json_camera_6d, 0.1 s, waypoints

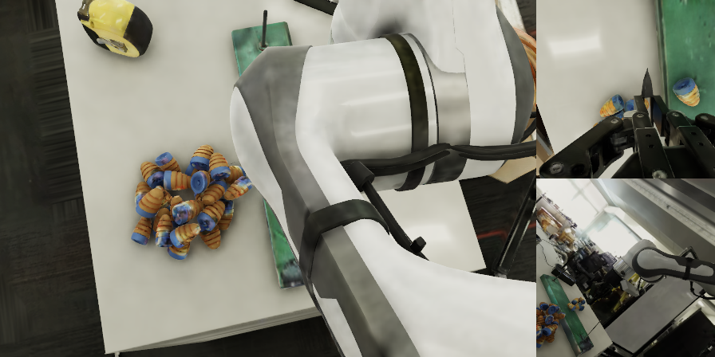R 91 -52 655, 0 29 96, -100 7 -2, 13. Camera 700, 0 -26 -97
{"arm": {"position": [0.091, -0.052, 0.655], "rotation": [0.070, 0.956, -0.286, -0.998, 0.066, -0.024], "gripper": 0.013}}

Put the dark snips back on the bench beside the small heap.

{"arm": {"position": [0.129, 0.017, 0.676], "rotation": [0.196, 0.946, -0.257, -0.981, 0.189, -0.050], "gripper": 0.002}}
